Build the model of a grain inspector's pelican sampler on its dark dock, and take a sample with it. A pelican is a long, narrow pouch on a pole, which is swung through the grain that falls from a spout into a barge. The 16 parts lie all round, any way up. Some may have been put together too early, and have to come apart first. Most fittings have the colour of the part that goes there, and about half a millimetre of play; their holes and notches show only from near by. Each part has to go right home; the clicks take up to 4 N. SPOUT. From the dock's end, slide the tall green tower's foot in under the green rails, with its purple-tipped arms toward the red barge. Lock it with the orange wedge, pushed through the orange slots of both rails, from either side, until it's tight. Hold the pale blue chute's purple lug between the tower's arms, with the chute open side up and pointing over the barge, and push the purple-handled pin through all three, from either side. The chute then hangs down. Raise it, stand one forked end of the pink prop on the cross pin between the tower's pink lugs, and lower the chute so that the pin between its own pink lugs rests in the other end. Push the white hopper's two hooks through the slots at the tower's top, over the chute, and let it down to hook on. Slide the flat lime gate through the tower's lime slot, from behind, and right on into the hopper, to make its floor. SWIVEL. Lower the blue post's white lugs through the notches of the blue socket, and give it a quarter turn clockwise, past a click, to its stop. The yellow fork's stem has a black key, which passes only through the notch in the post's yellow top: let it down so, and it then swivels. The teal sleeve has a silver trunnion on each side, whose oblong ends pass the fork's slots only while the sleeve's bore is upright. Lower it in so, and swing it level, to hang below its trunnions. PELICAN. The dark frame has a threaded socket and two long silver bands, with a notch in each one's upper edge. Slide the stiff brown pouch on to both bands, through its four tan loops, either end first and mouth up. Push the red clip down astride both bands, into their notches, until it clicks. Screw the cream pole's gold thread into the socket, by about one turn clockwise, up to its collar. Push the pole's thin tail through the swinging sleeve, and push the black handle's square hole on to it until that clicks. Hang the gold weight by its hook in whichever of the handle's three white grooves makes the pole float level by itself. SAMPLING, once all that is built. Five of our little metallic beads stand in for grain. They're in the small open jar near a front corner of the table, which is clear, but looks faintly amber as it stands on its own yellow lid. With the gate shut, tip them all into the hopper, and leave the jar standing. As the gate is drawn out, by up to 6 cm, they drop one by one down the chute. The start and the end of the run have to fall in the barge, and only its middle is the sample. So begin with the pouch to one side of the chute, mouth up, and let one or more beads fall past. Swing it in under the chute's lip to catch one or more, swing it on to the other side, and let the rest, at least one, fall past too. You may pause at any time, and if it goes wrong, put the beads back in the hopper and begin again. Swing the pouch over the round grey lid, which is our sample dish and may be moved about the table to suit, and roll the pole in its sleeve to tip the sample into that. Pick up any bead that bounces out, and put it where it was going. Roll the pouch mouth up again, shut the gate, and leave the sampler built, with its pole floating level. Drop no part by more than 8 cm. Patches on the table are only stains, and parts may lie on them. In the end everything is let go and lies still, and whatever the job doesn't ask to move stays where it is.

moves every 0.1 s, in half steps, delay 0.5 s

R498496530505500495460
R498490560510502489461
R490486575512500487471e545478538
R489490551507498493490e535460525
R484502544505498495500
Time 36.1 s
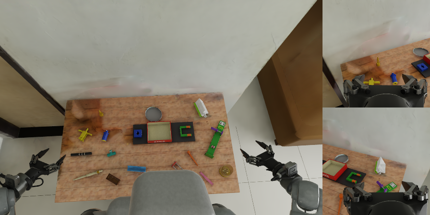C564 R607744319466558574590497543090e610712175 L383741309527556578594502467089e390713169

R488496561509500493500
R478492572511500493500e542484548
R481492550508500497500e532474533
R476504545506500499500
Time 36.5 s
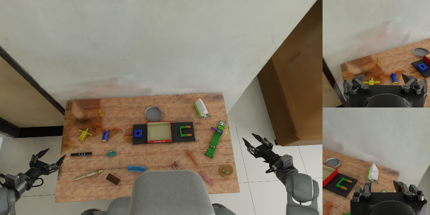C564 R607741330471554579590489541052e615711180 L383741309527556578594502467089e390713169

R476506557508504499500
R464502570510504501500
R471498549508502501500e527488542
R468506546506504503500e526486544
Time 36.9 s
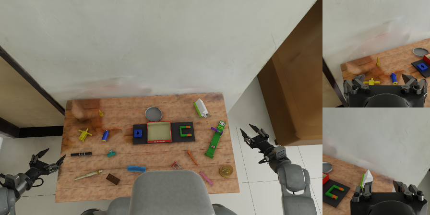C564 R606740341474550583590482539051e621708187 L383741309527556578594502467089e390713169

R468518554505510505500
R455522563507510507500
R464514542505504507500
R465528534501508508500
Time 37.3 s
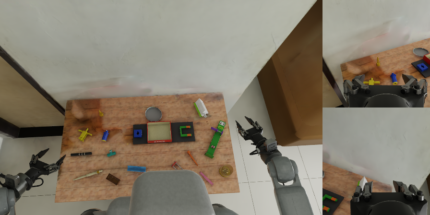C564 R602740352478545587592480534051e627707195 L383741309527556578594502467089e390713169

R473542539502520512500
R459552537500518514500
R461564521494518513500
R468570510492520513500
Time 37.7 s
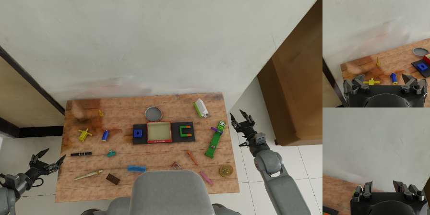C564 R597742363483540590595481526051e632705205 L383741309527556578594502467089e390713169

R469566504492518511500
R475568493491516509500
R478570485489516509500
R479578477485518510500
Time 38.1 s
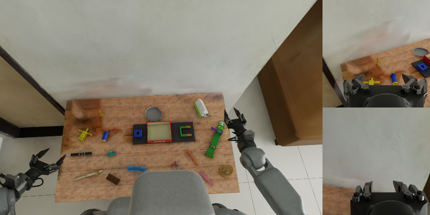C564 R594750370493537592599490512051e636704217 L383741309527556578594502467089e390713169

R480576471485516508500
R480572467485516506500
R483574461483516506500
R481550473488508502500
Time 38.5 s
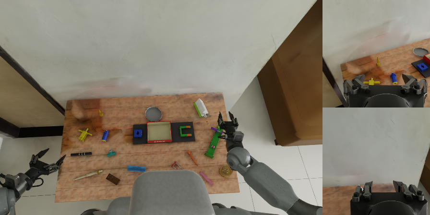C564 R591761370502540591600497499051e639700230 L383741309527556578594502467089e390713169

R484548470488508502500
R489554460487512504500
R486566452483514504500
R488546466488508502500
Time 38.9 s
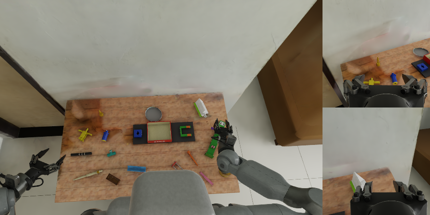C564 R590777364514550585598504482051e639695246 L383741309527556578594502467089e390713169

R484542466488506500500
R490550452486512502500
R485556447484512502500
R487538464490508501500
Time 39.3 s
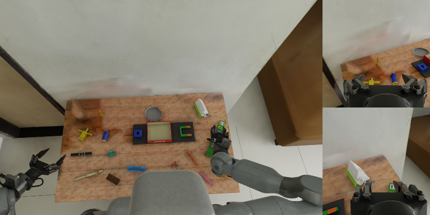C564 R588786358520558579596505472051e637693257 L383741309527556578594502467089e390713169

R488530470492504501500
R492530469490506503500e494516513
R494528471490506501500
R493522477494504501500
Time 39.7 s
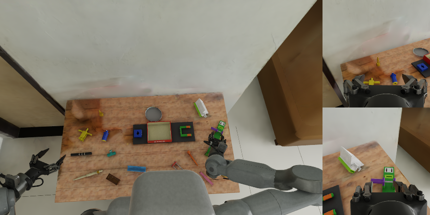C564 R587796349526565572593504463051e635693266 L383741309527556578594502467089e390713169

R494518481496504501500
R498514484496504501500
R496512487496502499500
R497510490496502499500e500516498
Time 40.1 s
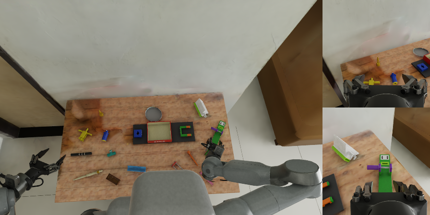C564 R586802343529570566591502459051e633695272 L383741309527556578594502467089e390713169

R497510492e503516494
R501508490498504500500
R503508490
R499508494498502502500
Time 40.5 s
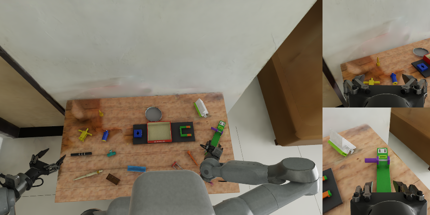C564 R585805340530572563590501456051e632696274 L383741309527556578594502467089e390713169

R501506496
hold
hold
hold
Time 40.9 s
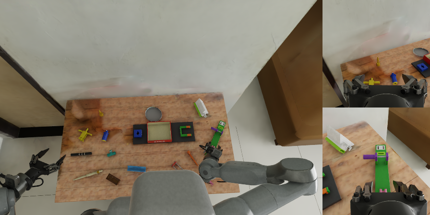C564 R584807338531573561589500455051e632698274 L383741309527556578594502467089e390713169

R505520507
R506534513
R508538513
R503522508
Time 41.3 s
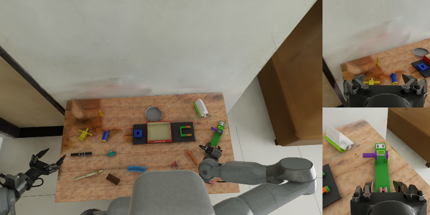C564 R584807337531573560589501454051e632699275 L383741309527556578594502467089e390713169

R503516508
R502516512e501520496
R504516513e501522492
R505514507
R505512505
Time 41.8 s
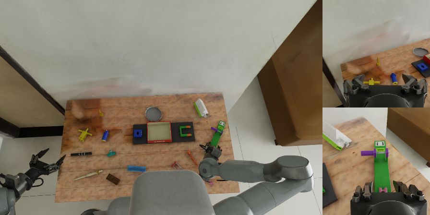C564 R586813339531574560589500454051e630700277 L383741309527556578594502467089e390713169

R503506505
R501506504
R499506506
R501508506e501516494
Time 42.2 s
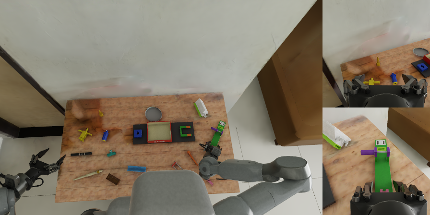C564 R586816341531574560589501454051e630703276 L383741309527556578594502467089e390713169

R501508508e501516492
R504506503
hold
hold
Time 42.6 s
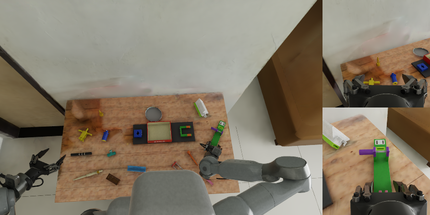C564 R587817342531574560589500454051e630703276 L383741309527556578594502467089e390713169

hold
hold
R500500502500498498460
R500500502500498498460
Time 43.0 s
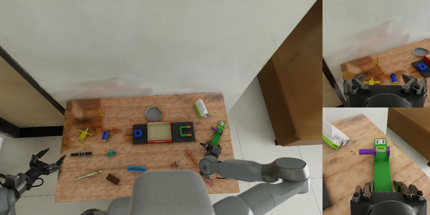C564 R588818343531574560589500454051e630705276 L383741309527556578594502467089e390713169

R500500500498500498460
R498502498498500500461
R498502500500500500461
R500502500500500500461
hold
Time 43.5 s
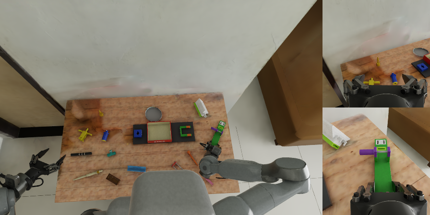C564 R588818344531573561589500454040e630705276 L383741309527556578594502467089e390713169

R500500500
R500468500
R500434500
R478418499502488502490
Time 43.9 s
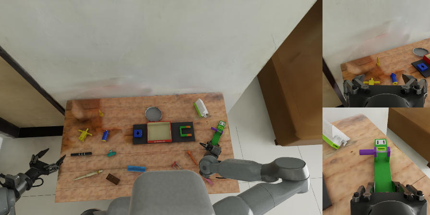C564 R588818344531573560589500454040e630705276 L383741309527556578594502467089e390713169

R458420500501476504490
R444440494499468506490
R440456494499466508490
R439468490499464508490
R439470490499462506490
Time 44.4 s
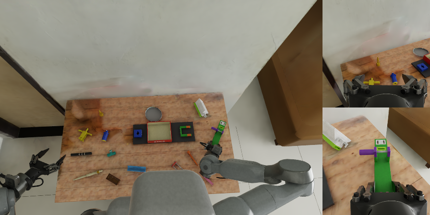C564 R587812342530574560590498457040e632702272 L383741309527556578594502467089e390713169

R441472490499464506490
R441470492499464506490
R439470492499462506490
R438468496501462506490
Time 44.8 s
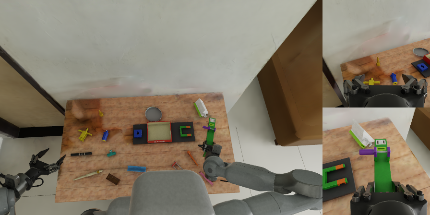C564 R574802340512577563598502480040e636698261 L383741309527556578594502467089e390713169

R438468496501464506490
R438468496499464506490
R436468495499462506490
R438468498501462506490
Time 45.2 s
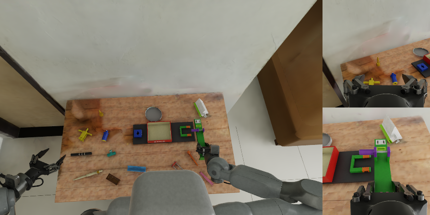C564 R561799337490579560599506508040e638696252 L383741309527556578594502467089e390713169

R439470500501462506490
R437472500499462506490
R436472499499462506490
R434470499501462506490
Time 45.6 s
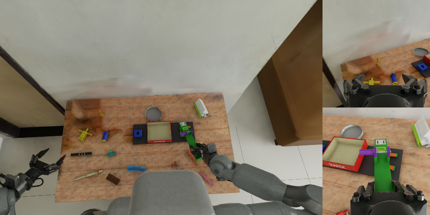C564 R547795333470580552593511536040e639696248 L383741309527556578594502467089e390713169

R434472497501460506490
R434472497499460506490
R434472497499460504490
R432472497501460504490
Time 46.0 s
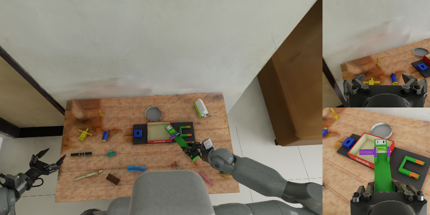C564 R534790330453579539579517559040e639695251 L383741309527556578594502467089e390713169

R430474495501460506490
R432476495499460506490
R430478495499460506490e455468593
R428480496499458506490e446462598
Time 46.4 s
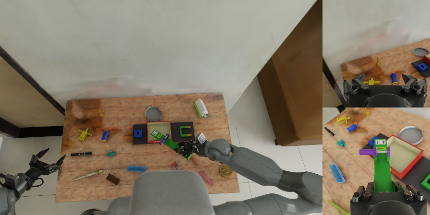C564 R521786327441578522558522578040e636695261 L383741309527556578594502467089e390713169

R432500493499458504490
R436516495501462504490
R459518492500476502490
R480530495500490500490e469494536
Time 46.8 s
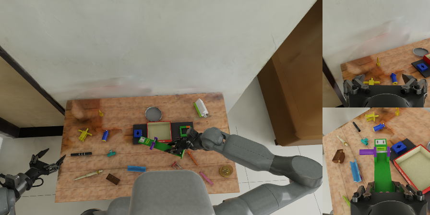C564 R507782324434575503533526591040e631692276 L383741309527556578594502467089e390713169

R494536499e481496524
R500538500
R498528502500498500490
R498524500
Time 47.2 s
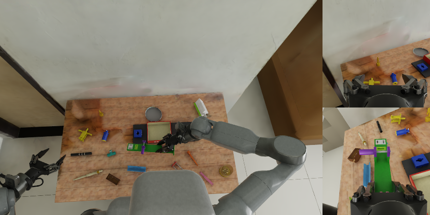C564 R495782322433572484507528596040e620688293 L383741309527556578594502467089e390713169

R498520500
R496516499
R498512502
R498510502
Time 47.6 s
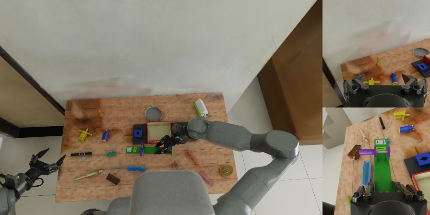C564 R494788322433572482505528596040e616688297 L383741309527556578594502467089e390713169

R498510502
R498512502
R498510502
R500506502
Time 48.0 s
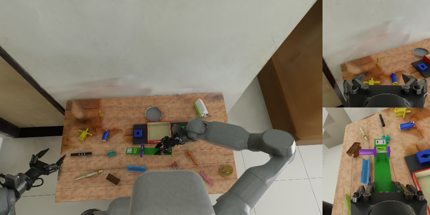C564 R493792321433572481504529596040e615690299 L383741309527556578594502467089e390713169

hold
hold
hold
hold
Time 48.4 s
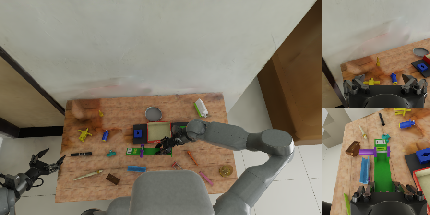C564 R493794321433572481504529596040e614691300 L383741309527556578594502467089e390713169

L510506501498504500500
L522512503496510501500
L527518506496512501500e479452505
L525518505496512501500e479442505
L524520501494510501500
L526516504496510501500
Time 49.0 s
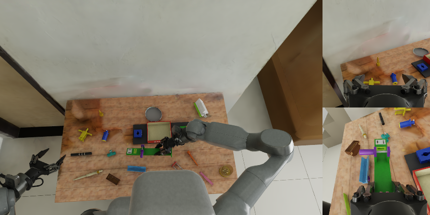C564 R493794321433572481504528596040e614691300 L383742309527556578594502466089e390713169

L522512503496510501500e485464510
L524514503496510501493e480456511
L522516503496510501493
L526516504496512501494
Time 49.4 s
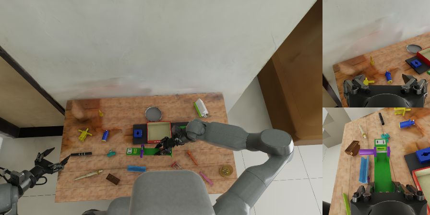C564 R493794322433572482504528596040e614691300 L388745310532558574591501459089e387706171

L528516504494512501500
L526518504494512501500e479472521
L524518503496510501500e481470522
L518514502496508501500
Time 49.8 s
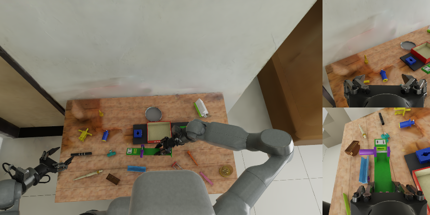C564 R493794322433572482504528596040e614691300 L392747311537561571588501453086e383700173

L522512503496510501500
L526514504496510501500
L524516503496510501500
L526518504496512501500
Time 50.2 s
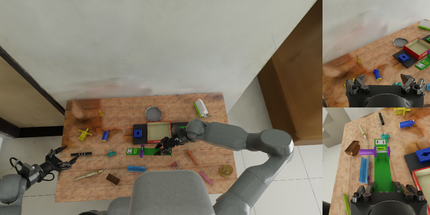C564 R493794322433572482504528596040e614691300 L398750312542563565584500446082e379697177

L528518504496512501500
L526516504496512501500
L520514503496510501500
L520514503496508501492
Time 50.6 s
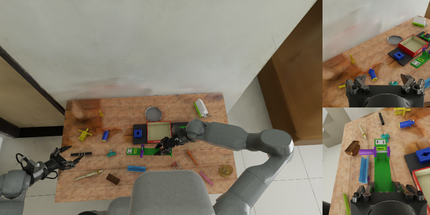C564 R493794322433572482504528596040e614691300 L402753313545565561580500441082e376695181

L522516503496510501492
L526518504494512501494
L526518504494512501500
L524518503496510501500
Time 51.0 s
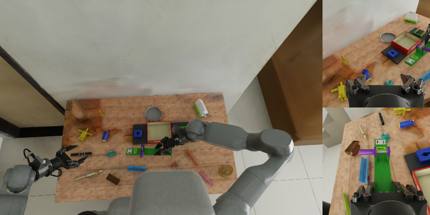C564 R493794322433572482504528596040e614691300 L407756314549567555575499434082e373694186

L524518503496510501500
L518514502496508501500
L520514503496510501495
L522518501496510501495
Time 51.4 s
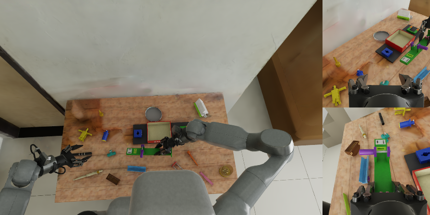C564 R493794322433572482504528596040e614691300 L412758314553569549570497429075e369694191

L526518504494510501500
L524518503494510501500e487512535
L524518503496512501500e487512535
L524516505496512501500
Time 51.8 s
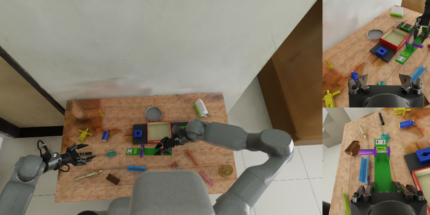C564 R493794322433572482504528596040e614691300 L417761315555571544565496424074e366694197

L520512505496510501500
L520512503496508501500
L520516503496508501500
L524518503496512501500
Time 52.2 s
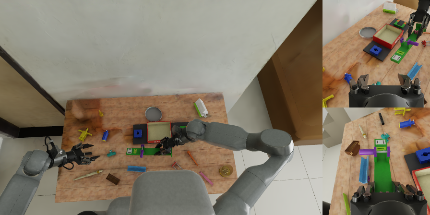C564 R493794322433572482504528596040e614691300 L422765316558573537559494420071e364694203

L524518503496512501500
L524518503496510501500
L524518503496510501500
L518514502496510501500
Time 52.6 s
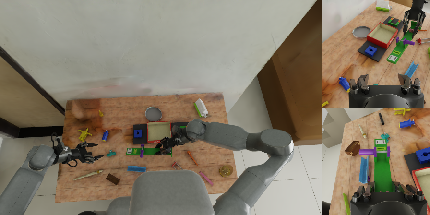C564 R493794322433572482504528596040e614691300 L426767317559574531554492416071e362695210

L518514502496510501492
L522516503495510503492
L526518504494510503494
L524518503494510501500
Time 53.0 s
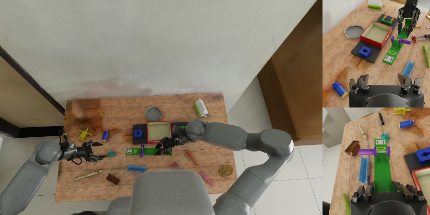C564 R493794322433572482504528596040e614691300 L431770318561575524547491412071e360695218

L522518503496510501500
L522518503496512501500
L520514501496510501500
L518516502496508501500
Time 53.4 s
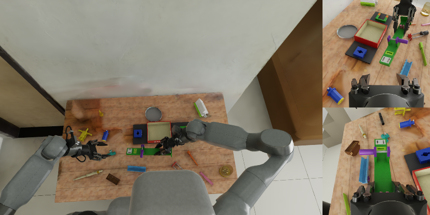C564 R493794322433572482504528596040e614691300 L436773318561577518541489409064e359695226

L522518503496510501500
L524518503494512501500
L524516503496512501500
L522518505496510501500
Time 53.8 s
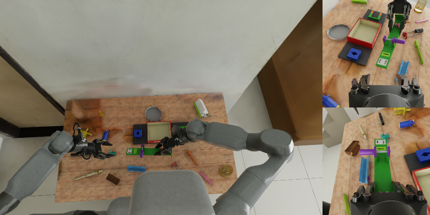C564 R493794322433572482504528596040e614691300 L441776319562578511534486407063e358696234

L524518503496510501500e507490549
L518516502496508501500e506488543
L518512504496510501492
L522514505496510501492
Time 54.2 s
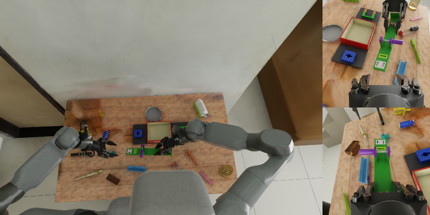C564 R493794322433572482504528596040e614691300 L445778320562579504527484405063e359696243

L525514505496510501494
L524518503496510501500
L522516503496510501500
L520516503496510501500
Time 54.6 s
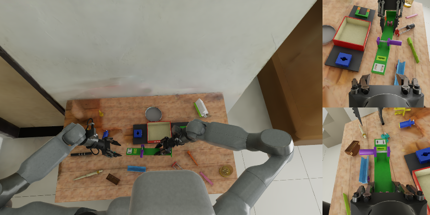C564 R493794322433572482504528596040e614691300 L450782320561579497520481404062e360695252

L518514504496510501500
L510510501498506502500
L508510501498504502495e511490524
L510510501498506502495e512488528
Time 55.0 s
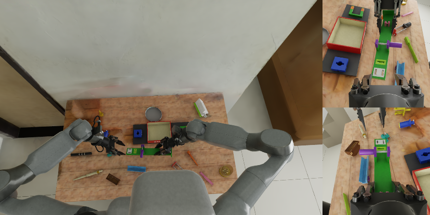C564 R493794322433572482504528596040e614691300 L454784321560580491513479403056e363696260

L514508504498506502500
L512508504498506500500
L512508502
L510510501496504501500
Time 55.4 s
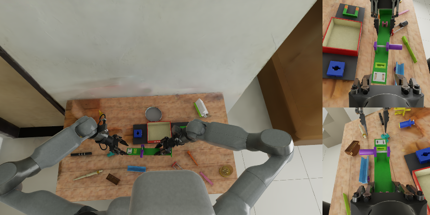C564 R493794322433572482504528596040e614691300 L458786322558580486508477403055e365696267

L508508501
L508506501498504502500
L506506501
L508508501498504500500
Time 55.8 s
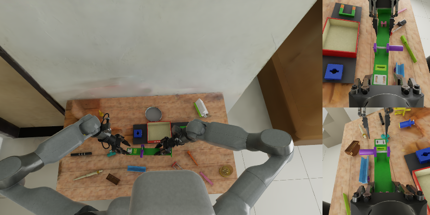C564 R493794322433572482504528596040e614691300 L460788322557580483505476403051e367695272

L508508501
L508508501498504500500e511490520
L508506501498504502500e513490522
L506506503500504502500
